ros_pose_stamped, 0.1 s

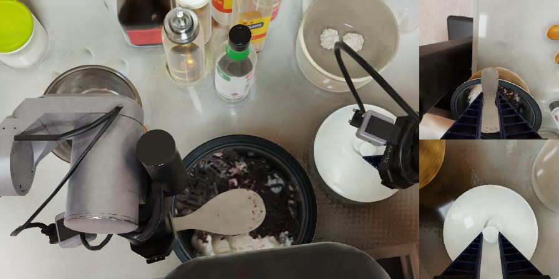R 274 -287 54, 20 36 -91, 87 -50 0, 27. L 189 69 188, -20 -3 -98, 97 14 -20, 23. Camera 159 4 956, 18 -2 -98, -13 -99 0
right_pose: {position: {x: 0.2735, y: -0.2866, z: 0.0545}, orientation: {x: -0.846, y: -0.489, z: -0.182, w: 0.108}}
right_gripper: {position: 0.0266}
left_pose: {position: {x: 0.1893, y: 0.0690, z: 0.1884}, orientation: {x: -0.653, y: -0.751, z: 0.075, w: 0.067}}
left_gripper: {position: 0.0231}

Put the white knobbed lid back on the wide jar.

right_pose: {position: {x: 0.2771, y: -0.2849, z: 0.1147}, orientation: {x: -0.844, y: -0.491, z: -0.187, w: 0.106}}
right_gripper: {position: 0.0000}
left_pose: {position: {x: 0.1937, y: 0.0290, z: 0.1642}, orientation: {x: -0.637, y: -0.757, z: -0.003, w: 0.145}}
left_gripper: {position: 0.0000}
